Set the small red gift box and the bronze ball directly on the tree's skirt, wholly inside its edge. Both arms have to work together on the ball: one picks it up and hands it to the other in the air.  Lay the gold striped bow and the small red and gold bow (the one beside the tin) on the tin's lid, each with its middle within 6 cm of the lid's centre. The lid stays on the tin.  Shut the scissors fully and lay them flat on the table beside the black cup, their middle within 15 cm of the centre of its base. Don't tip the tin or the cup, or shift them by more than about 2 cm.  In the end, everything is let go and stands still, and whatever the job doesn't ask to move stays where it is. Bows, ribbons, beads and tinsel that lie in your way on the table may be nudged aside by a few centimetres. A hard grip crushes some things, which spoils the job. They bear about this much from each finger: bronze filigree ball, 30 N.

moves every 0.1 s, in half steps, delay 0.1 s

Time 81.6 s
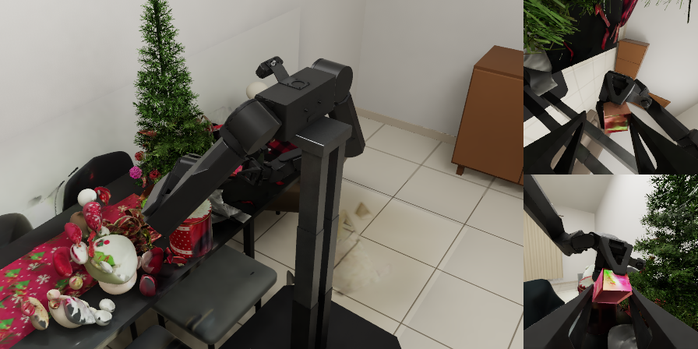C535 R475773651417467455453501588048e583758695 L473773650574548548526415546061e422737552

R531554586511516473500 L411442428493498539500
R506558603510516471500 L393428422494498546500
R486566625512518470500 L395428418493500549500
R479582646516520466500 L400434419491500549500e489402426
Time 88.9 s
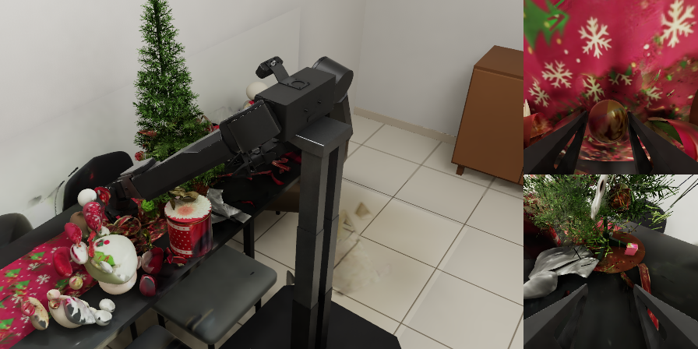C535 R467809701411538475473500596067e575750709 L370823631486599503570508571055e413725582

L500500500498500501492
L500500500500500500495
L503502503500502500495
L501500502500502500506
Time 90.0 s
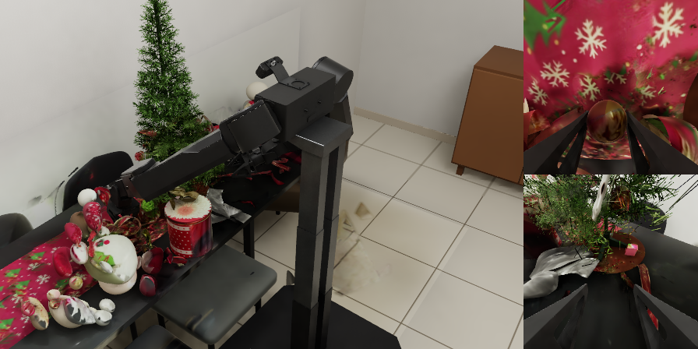C535 R468808701411537474472500596067e576750709 L371821633484599504570509570053e412725579

R519478482496496508500 L513430500511510514500
R522474480496494508500 L520418512512510518500
R527466476495494509500 L532410520513512516500
R529460472494494512500 L531404526513512513500
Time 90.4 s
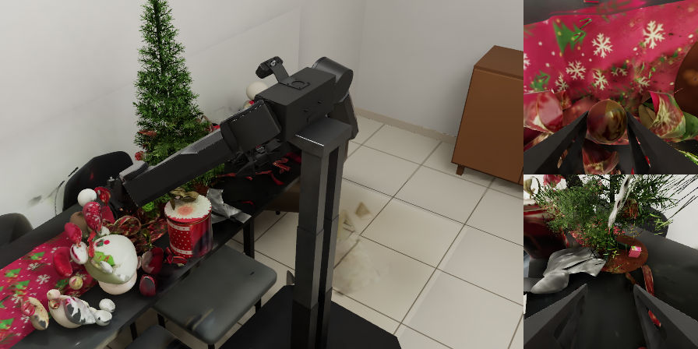C535 R472805698410534471470500595067e581748709 L373809630473596508571514569053e409720567

R532458464496492514500 L525396521510508510500
R534456460496490514500 L518390513510506510500
R532454454494490515500 L513380513511506507500
R528454452494492515500 L512376511508504504500e485430466
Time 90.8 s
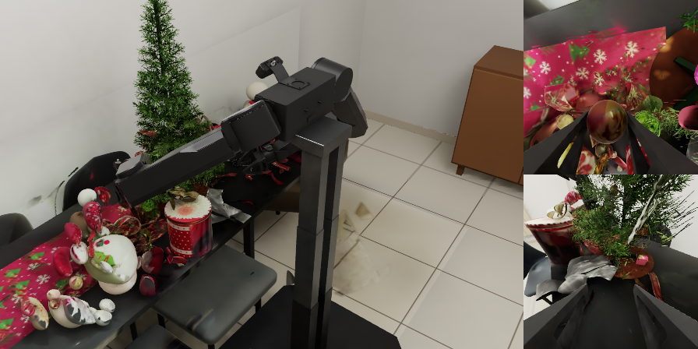C535 R479797691409524466465501594067e588745709 L379792632469594513573515567053e407712559

R523456446493490513506 L509374508511504504500e488430466
R519456441494490515506 L517380502510506500500
R512460442496492514507 L553412473510506490500
R511464437493490513505 L576428457512508483500
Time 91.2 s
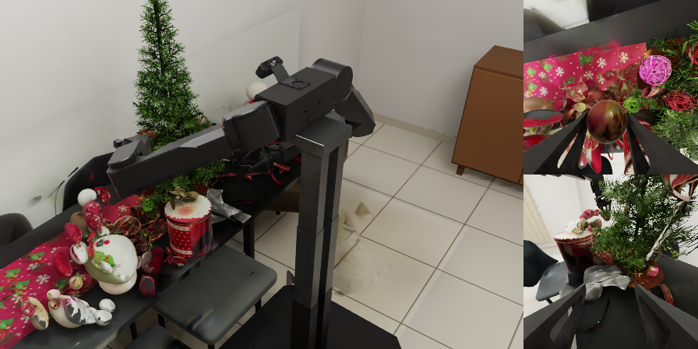C535 R484789681410515460460501591073e594743708 L383771632470594518575512565053e406701552

R508464440494490515506 L603432453514510476500
R506470441494492512505 L617436457515510475500
R505474442493492511505 L638452473515514475500
R502478449493494511500 L645462485515514475500
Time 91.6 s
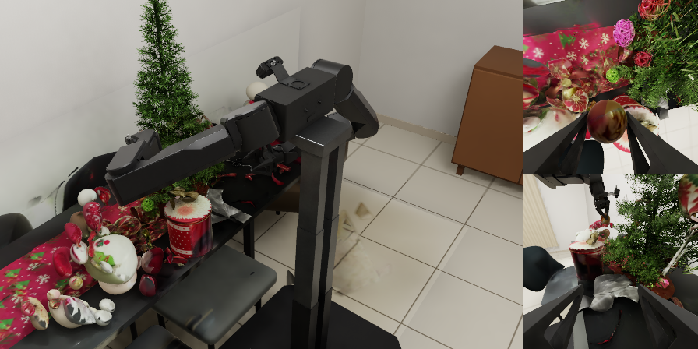C535 R486783672411507455455499589081e596743706 L403761622489596526578493562053e409696537

R502482458493494508500 L647472504515514475500
R502486455494494505500 L644478512514512473500e501516504
R499490464494496505500e501516482 L638500537516514472500e491538533
R499494470494496505500 L630518559517516473500
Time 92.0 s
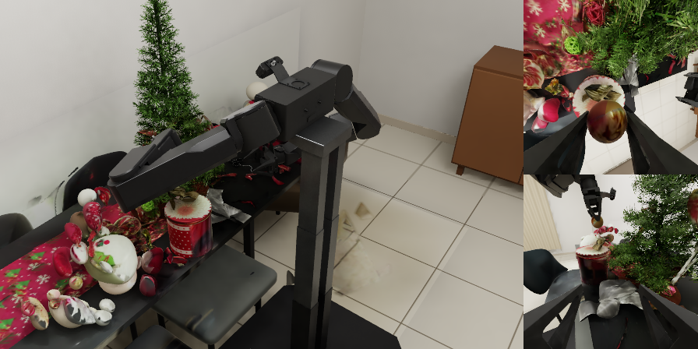C535 R487780667412503453453498588082e597744704 L431758622509594534578472556053e411699535

R495496481 L626544576514516466500
R494494492 L603550586515512470500
R494494492 L583558593511508473500
R492494493 L575564593509506472500
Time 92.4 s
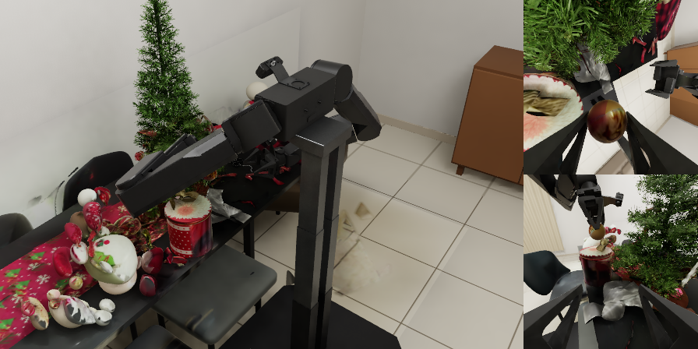C535 R487780665412502452452500588082e597745703 L456767637533585541575450543053e411715549

R495496494 L565562584507504474500
R493496495 L558558572505502478500
R493498495 L532546546501500486500e515536544
R496498498 L520530531500500490500e508518532
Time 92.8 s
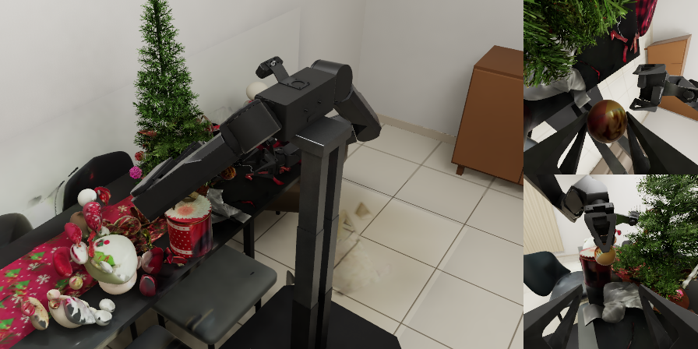C535 R487779664412501452452500588082e597745703 L471777653549575544567435535053e415730563

L500516513
L491506508
L497498505
L497498505
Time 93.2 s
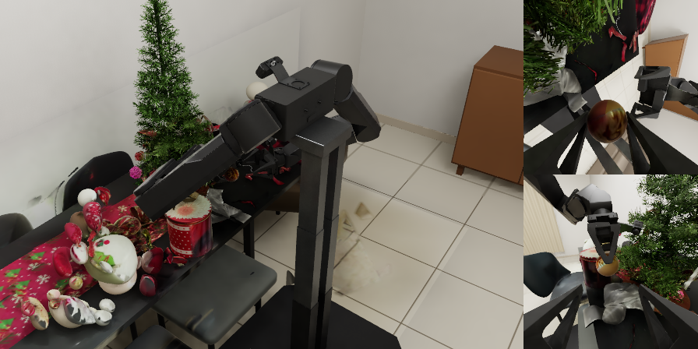C535 R487779664412500452452500588082e597746702 L473780655551574544565433536053e416732566

L497498505
L497498505
L498498504
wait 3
R488502492
R479500484
R454496465
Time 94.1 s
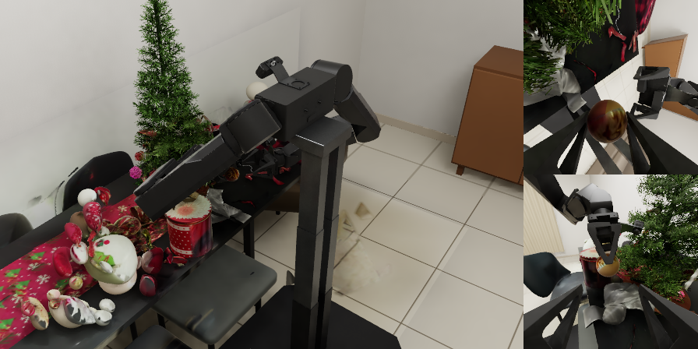C535 R486779663412501452452500588082e596747702 L473780655552574544565433536053e416732566

R437492453
R438490455
R452496459
R465504472
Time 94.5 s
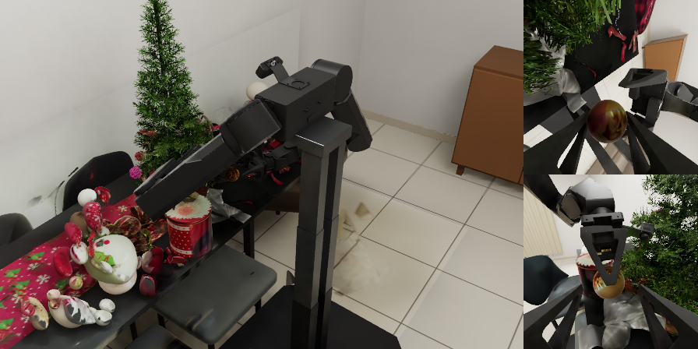C535 R475777656412499452452500588082e589754697 L473780655552574544565433536053e416732566

R468506480
R482512487500498497495
R492512493500498497495
R500514497502500496492
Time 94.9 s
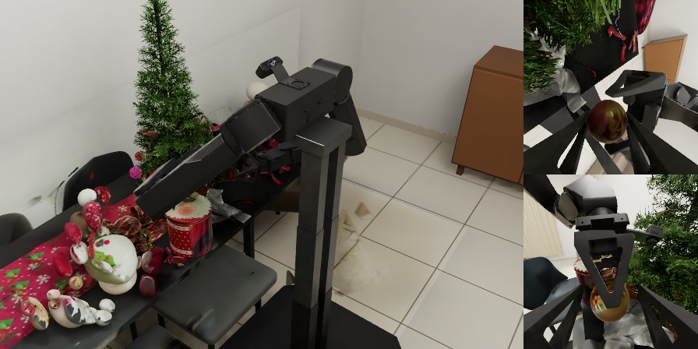C535 R470776653412498452452500588079e585757696 L473780655552574544565433536053e416732566

R500512497502500496492
R501510494500498497492
R501510494500498497492
R499508498502500499492
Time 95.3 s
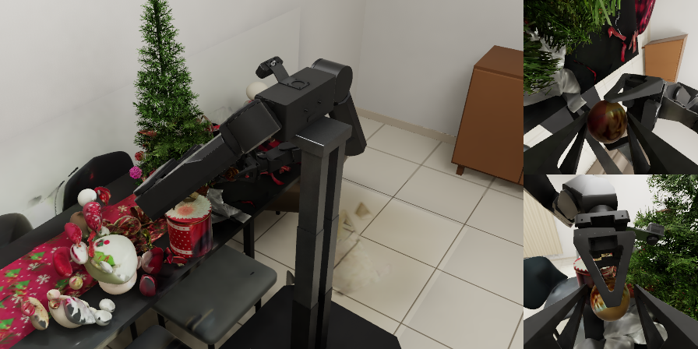C535 R470777653412499452452500588066e585757696 L473780655552574544565433536053e416732566

R498506501502500499492
R500504500500500500492
R500502500500500500492
R500504500500500500492
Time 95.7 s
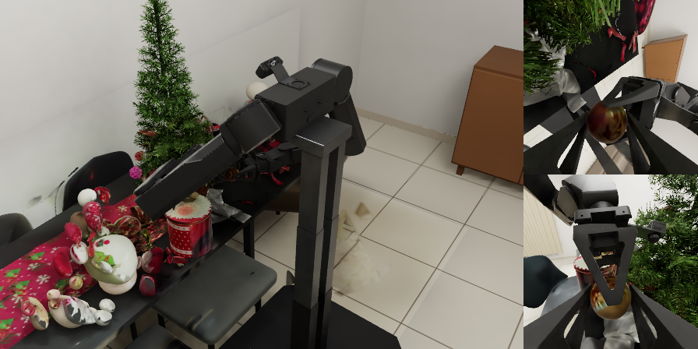C535 R470778653412500452452500588054e584757696 L473780655552574544565433536053e416732566

R500502500500500500492
R500504500500500500495
R500502500500500500495
R500502500500500500506
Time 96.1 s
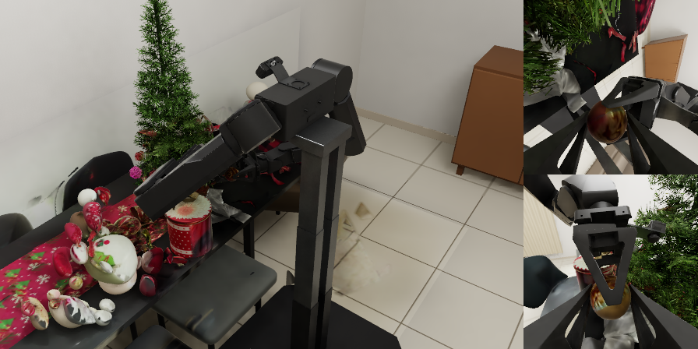C535 R470778653412500452452500588053e584757696 L473780655552574544565433536053e416732566

hold
hold
hold
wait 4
L500500500500500500514
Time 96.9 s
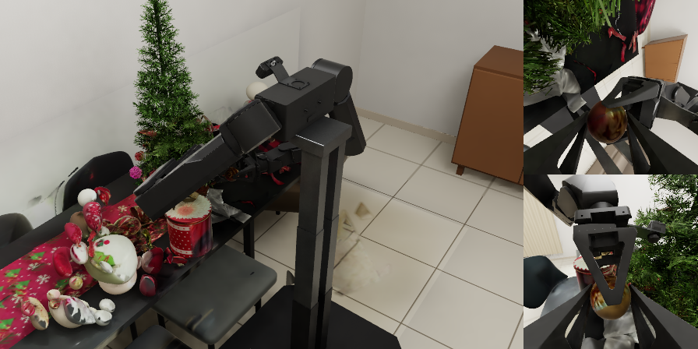C535 R470778653412499452452499588053e584757696 L473780655552574544565433536053e416732566

L499500498500500500510
R512500506500500497500 L491490492501498504506
R526496513 L483480485500494510500
R545500533503500495500 L465450464504490520500
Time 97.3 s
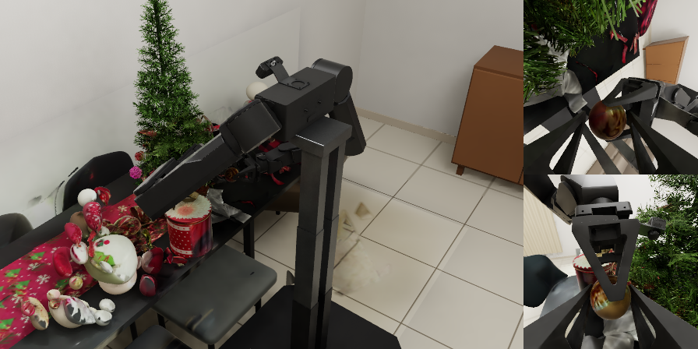C535 R470779653412501452452500588053e585756697 L471780655549575544566435538063e415731565

R560508555507500489500 L447430440505486529500
R542524584507502487500 L428426411509482537500
R515534604507504489500 L429432396509480539500
R493556632510506487500 L432442378506480539500
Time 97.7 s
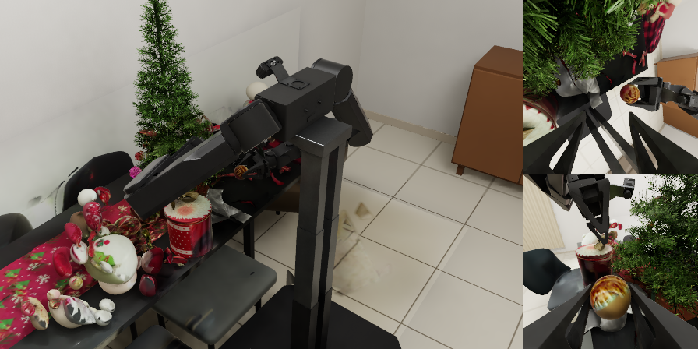C535 R479783663413508451451502587053e589750703 L458768644525582552573449546063e412721553

R487566655515508483500 L434444381507480541500
R467572656516508482500 L438466370506478542500
R453574644513508481500 L450488363504478540500e543412372
R428576623512508483500 L469528345497476534495
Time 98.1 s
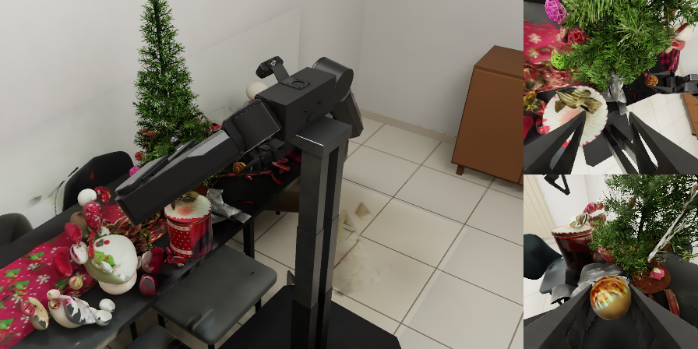C535 R475795689414522454453500588053e581746710 L439758622486578561577470557063e415705530

R411578591507506484500 L473542347497476534495
R404570553504504486500 L486568344493474529492
R407560535504504489500 L481578347494474533495
R415550500502502493500 L485610371492472528495
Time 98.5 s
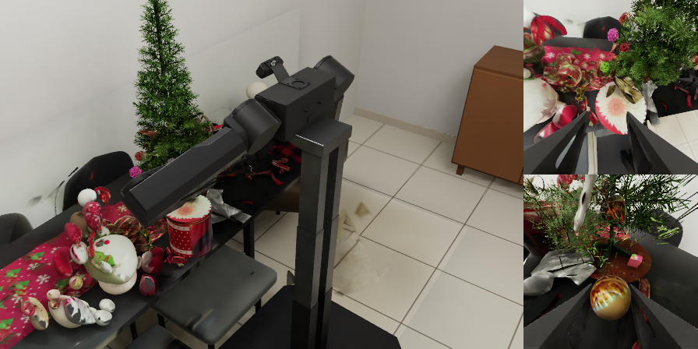C535 R457809705416533457454499589053e558748714 L430762596452564560571488570054e424695513

R417546477 L487636386488468520500
R425538465 L501656438491472508500
R431532469 L509664472492474499500
R453524484 L499642498496478501500
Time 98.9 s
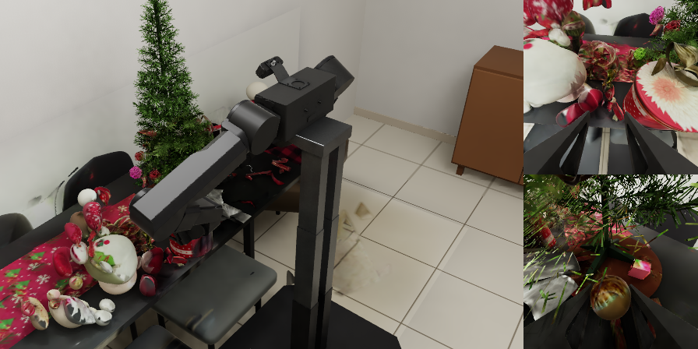C535 R440817699417534457454499589053e538750709 L428787579432558545554498584050e427708514

R471522493 L500630497494480499500
R482520494 L500592490496484501500
R480516488 L503564487494490499500
R487508493 L504532486494496499500e502516512
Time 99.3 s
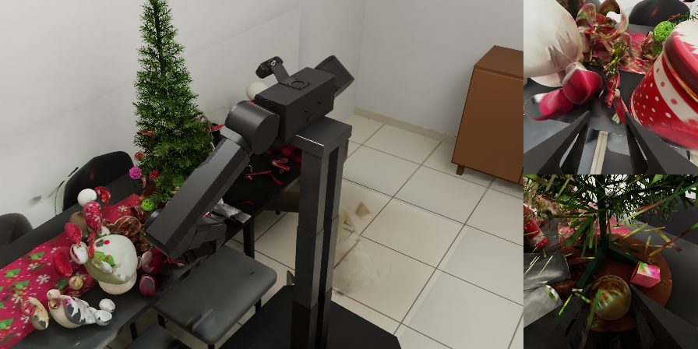C535 R434821697416534457455500589053e528750706 L428808581427558536544498590050e431728520

R492506493 L501514486e497502505
R499506493 L505508493
R501506492 L507506492
R501504492 L506506492
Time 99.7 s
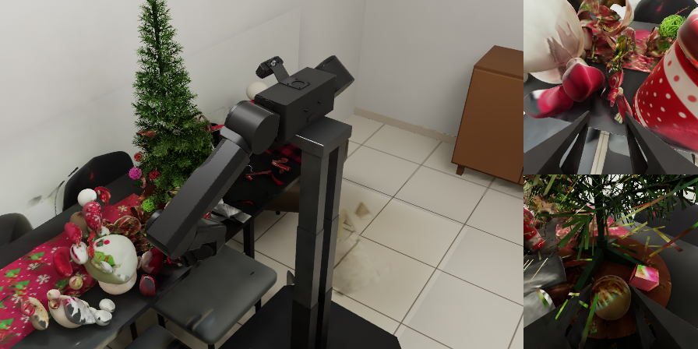C535 R433821697416534458455500589053e525749705 L427810580426558534542500591050e432729521

R501504492 L506506492
R501504494 L506506492
R501502494 L503504495
R501504494 L502502496
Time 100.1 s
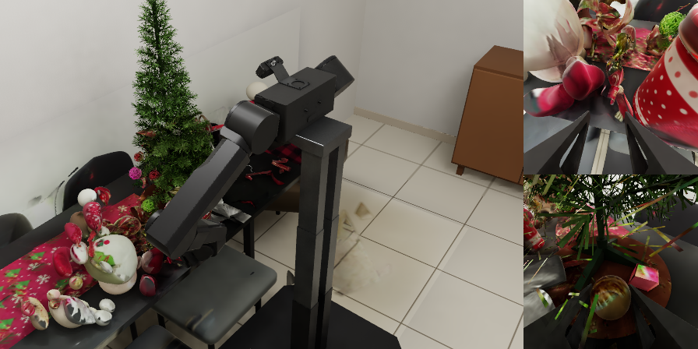C535 R433821697416534458455500589053e525749705 L428811580427559534542500591050e431729521

R501502494
R501502494
R501502494 L493508504501502502500
R499500496 L482516510504504505500
R499500496 L465524513503504510500
L456530523504504512500
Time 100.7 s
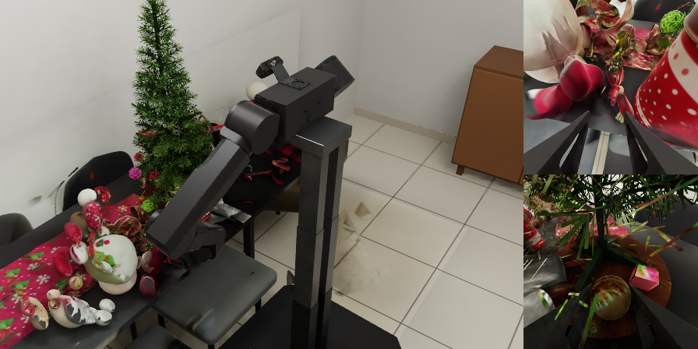C535 R433821697416534458455500589053e525749705 L426813580426557536544499590050e431730522

R499500496500500500509 L461528524504502507500
R499500496 L464524516
R500500497498500501515 L469518515
R500500497498500501515 L473514517
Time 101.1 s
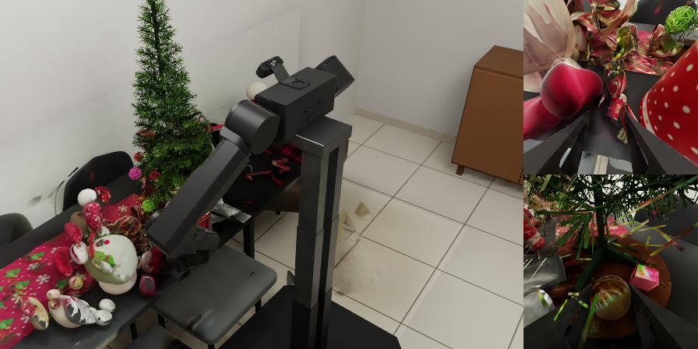C535 R433821697416535458455499589056e525749705 L419818583425554538545500589050e430732526

R514496504499500498509 L486508514500502503495
R525492508 L494502508501502502495
R553478524502500499500 L499500506500500500490
R579474546503502495500 L498500504500500500490
